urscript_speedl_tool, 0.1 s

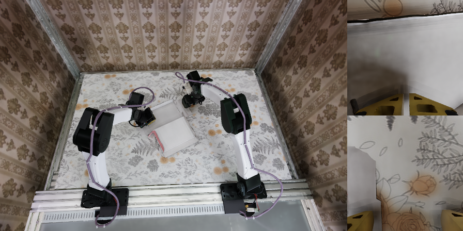R 112 920 645, -14 96 26, 88 0 48, 55. L -104 921 528, 46 84 29, 75 -54 38, 0. Camera 935, 1 86 52, 100 -1 0

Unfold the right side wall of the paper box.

speedl(in_tool([0.030, -0.031, -0.106, 0.00, 0.00, 0.00]), a=5) # right
rq_move(102) # right
speedl(in_tool([0.000, 0.000, 0.000, 0.00, 0.00, 0.00]), a=5) # left
rq_move(255) # left
